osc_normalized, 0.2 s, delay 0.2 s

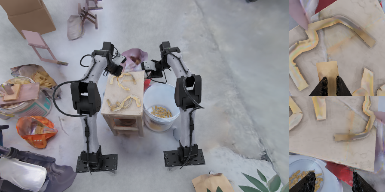R 471 -68 128, 12 61 -78, 97 11 23, 42. L 506 111 112, 30 -26 -92, -57 -82 5, 11. Camera -126 -10 874, 51 -3 -86, -6 -100 0

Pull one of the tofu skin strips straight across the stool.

[0.001, -0.005, 0.002, 0.000, 0.000, 0.000, 0.13, 0.004, 0.000, -0.002, -0.002, 0.001, 0.006, 1.00]
